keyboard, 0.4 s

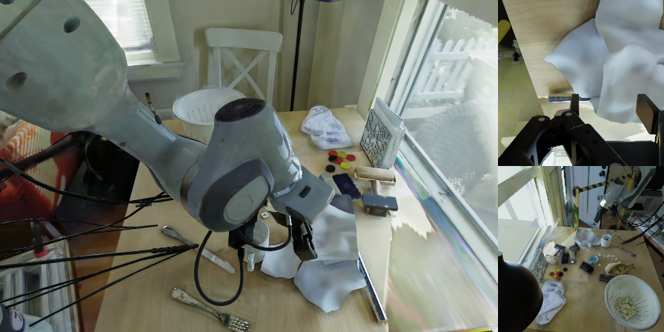R 114 514 320, 38 92 0, -1 0 100, 60. Camera 694, -1 68 73, 100 2 0

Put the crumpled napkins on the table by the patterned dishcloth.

> d15 f27 w3
